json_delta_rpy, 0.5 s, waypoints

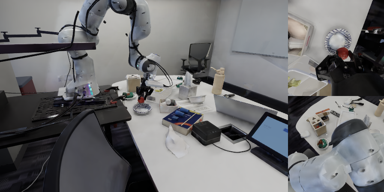R 376 -19 105, -24 12 -96, -97 -4 24, 48. Camera -42 -1002 580, 37 84 -39, 92 -40 0

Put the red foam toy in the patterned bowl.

{"arm": {"position": {"x": 2.0, "y": -1.9, "z": -41.9}, "rotation": {"roll": 0.0, "pitch": 0.1, "yaw": 0.1}, "grip": 0.09}}
